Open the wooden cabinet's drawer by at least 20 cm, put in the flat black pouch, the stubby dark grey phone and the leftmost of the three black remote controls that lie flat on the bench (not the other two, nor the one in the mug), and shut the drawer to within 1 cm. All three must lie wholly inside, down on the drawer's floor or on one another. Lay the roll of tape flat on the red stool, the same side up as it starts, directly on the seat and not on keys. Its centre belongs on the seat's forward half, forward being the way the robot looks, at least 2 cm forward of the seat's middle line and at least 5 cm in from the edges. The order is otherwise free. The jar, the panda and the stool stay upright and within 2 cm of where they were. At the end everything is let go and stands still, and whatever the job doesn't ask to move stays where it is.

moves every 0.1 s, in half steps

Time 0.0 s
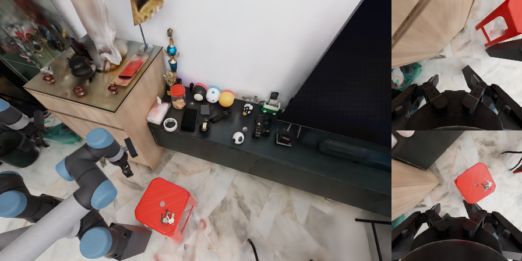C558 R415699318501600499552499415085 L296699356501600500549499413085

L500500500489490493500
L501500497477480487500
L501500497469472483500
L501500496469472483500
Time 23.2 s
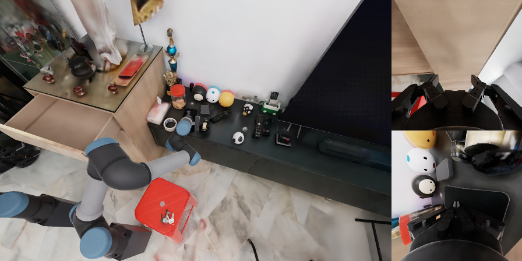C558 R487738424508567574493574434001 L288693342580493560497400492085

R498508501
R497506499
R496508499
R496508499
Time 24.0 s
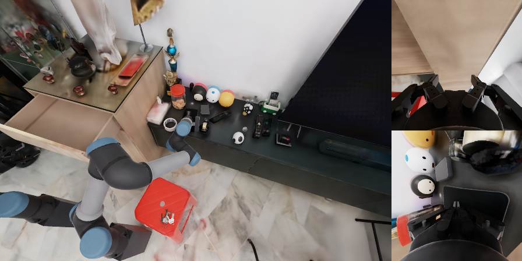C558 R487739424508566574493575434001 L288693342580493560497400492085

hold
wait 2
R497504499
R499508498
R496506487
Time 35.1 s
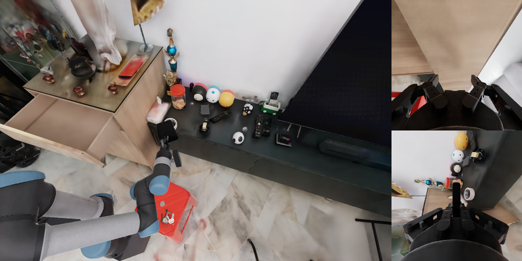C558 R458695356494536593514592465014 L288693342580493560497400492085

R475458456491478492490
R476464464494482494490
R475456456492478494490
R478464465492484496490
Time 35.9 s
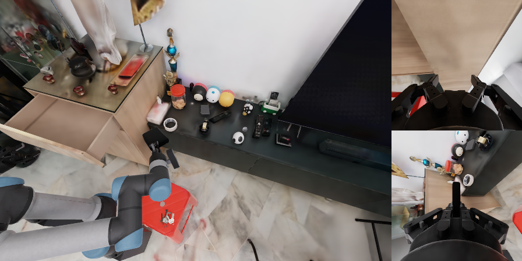C558 R448682340473548583529587459014 L288693342580493560497400492085

R451428421484462490490
R449430420482462491490
R440422427485466492490
R435420435486470496490
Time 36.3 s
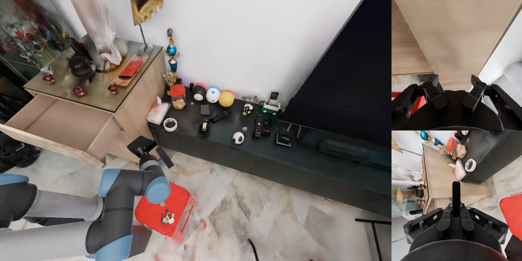C558 R438669326457557570542581459014 L288693342580493560497400492085

R425414457494482500490
R419414472497490503490
R410414496504504507490
R408416509508510510490
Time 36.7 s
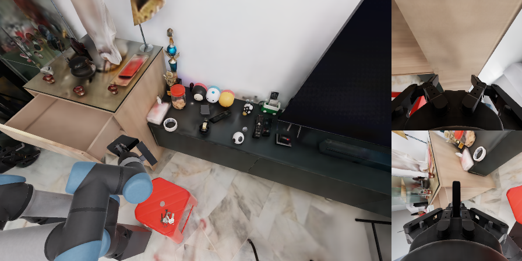C558 R423653322452556567541582460014 L288693342580493560497400492085

R409420530513520513490
R410422540515526514490
R411426550518530515490
R410428553518532517490
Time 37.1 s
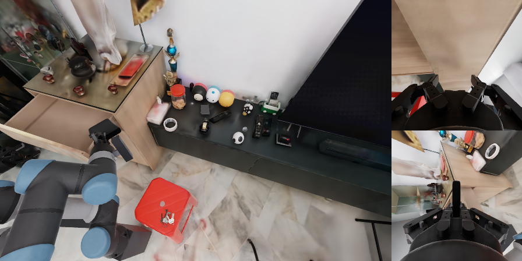C558 R406639330459545579526589463014 L288693342580493560497400492085

R410430553519532519490
R409430551517532520490
R443454531510520511490
R475480513506508504490
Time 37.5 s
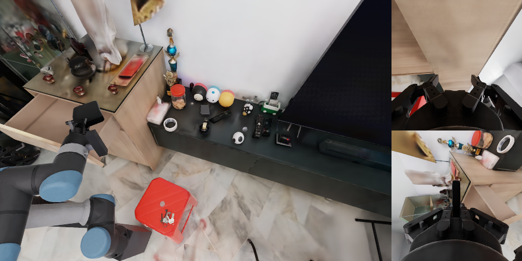C558 R393629337469534589511594468014 L288693342580493560497400492085

hold
hold
hold
hold
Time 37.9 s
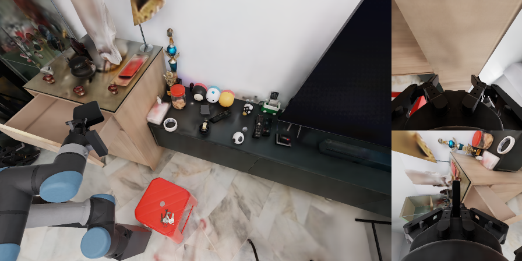C558 R393629337469534589511594468014 L288693342580493560497400492085

R497500503497498499490
R491504505496492499490
R482510508491484499490
R473518515487476500490
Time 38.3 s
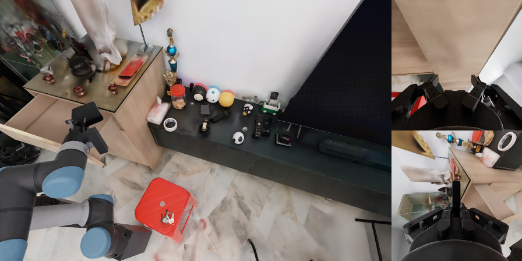C558 R391630338464537586514593466014 L288693342580493560497400492085

R465526522482468497490
R455534530479464494490
R447540538479460492490
R438546548477460489490
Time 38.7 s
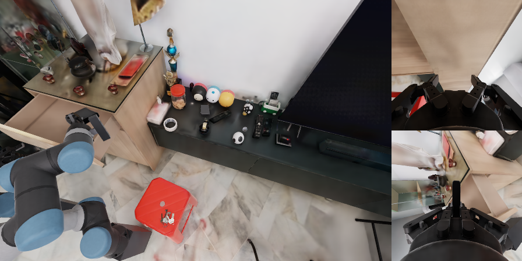C558 R382636344447549570526587459014 L288693342580493560497400492085

R428552557477458487490
R414558564478460484490
R400562568482460483490
R388564568486464482490
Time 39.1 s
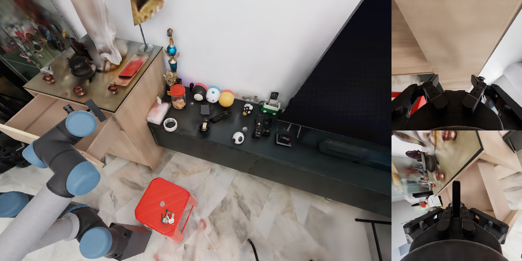C558 R366647356438562548546578458014 L288693342580493560497400492085

R378564565489466480490
R370564559492472482490
R369560551494474483490
R378552540498480486490
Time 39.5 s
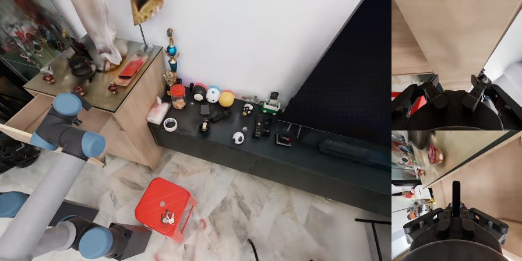C558 R343659366438571533561570464014 L288693342580493560497400492085

R394544530498482488490
R418534520499488492490
R447522511501492496490
R477508506
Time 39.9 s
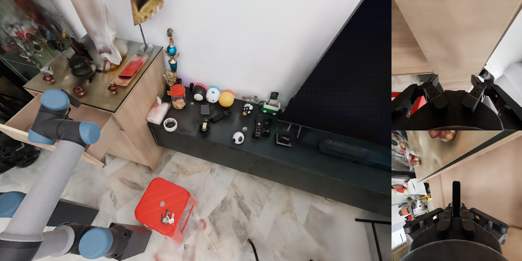C558 R329664369439574529567567469014 L288693342580493560497400492085

R494502502
hold
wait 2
R500514500
R500526500
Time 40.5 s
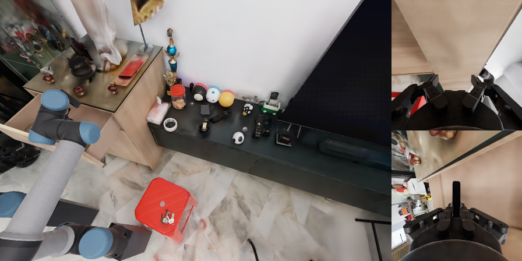C558 R329665369439574529567567469014 L288693342580493560497400492085

R500524500
R500520500
R500520500
R500520500
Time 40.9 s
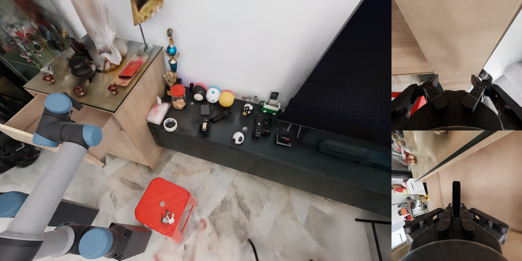C558 R329669369439574529567567469014 L288693342580493560497400492085

R500514500
R500512500497500499514
R500514500497500499507
R504522499497500499524
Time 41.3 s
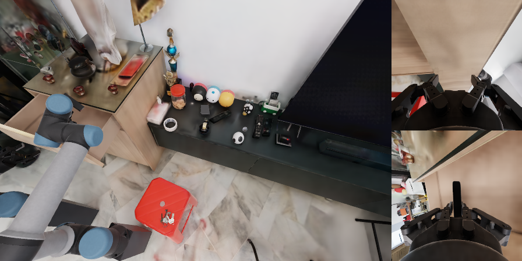C558 R329670370439574528567567469022 L288693342580493560497400492085

R505528496500500500517
R509534495500500500532
R511532494500500500520
R509524495500500500516
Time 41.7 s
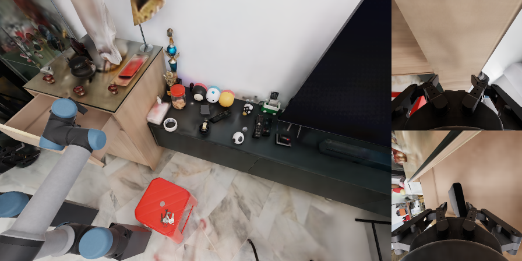C558 R330677369440575528567567468053 L288693342580493560497400492085

R509522495500500500521
R509524495500500500517
R509522495500500500516
R507522496503500501516
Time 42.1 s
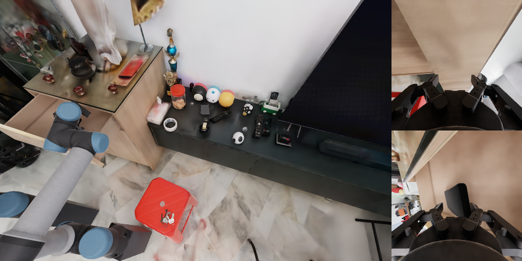C558 R331681368440575528567566468072 L288693342580493560497400492085

R507524496503500501513
R507524496502500499512
R505524496
R506526498
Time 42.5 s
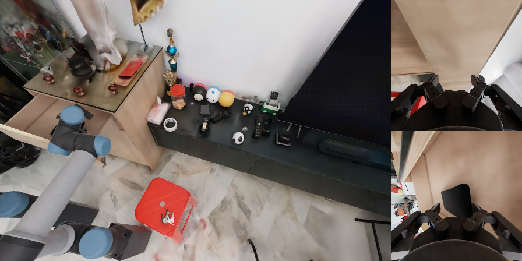C558 R332686368440575528568567468085 L288693342580493560497400492085

R504524499
R506524498
R505526496
R516520492
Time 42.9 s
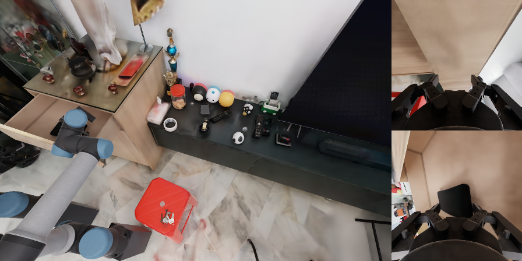C558 R333690367440575528568567468085 L288693342580493560497400492085

R522512489
R529502486
R529502486
R520484491
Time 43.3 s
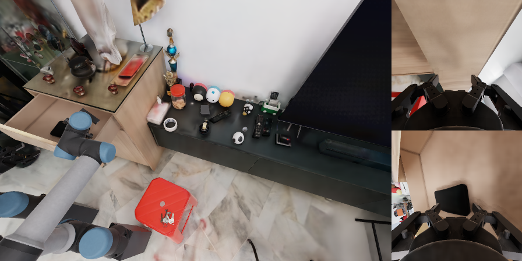C558 R338691365440575528568566468085 L288693342580493560497400492085

R509470495
R499428498
R499396498
R499374498
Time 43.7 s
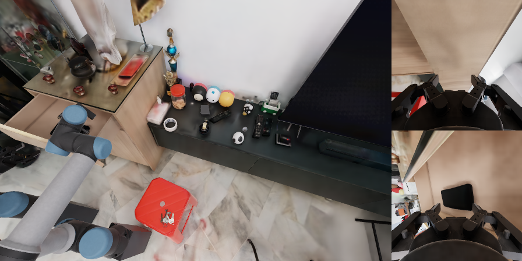C558 R339678365440575528568566468085 L288693342580493560497400492085

R499374498
R532396488494512496495
R565414479486522490495
R589432471480532483489
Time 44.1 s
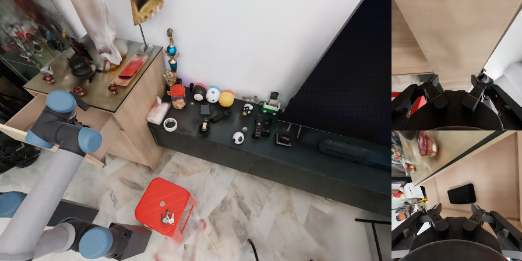C558 R346660363445579529567562459079 L288693342580493560497400492085

R589430471479532482494
R589432469480532483489
R591430468480530483494
R593428469481530487490
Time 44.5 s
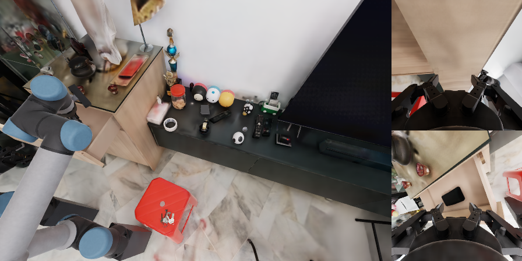C558 R360649358458586527563550441068 L288693342580493560497400492085

R594428473482528489495
R595428481487524498493
R597428487490520503500
R597430494496514514500
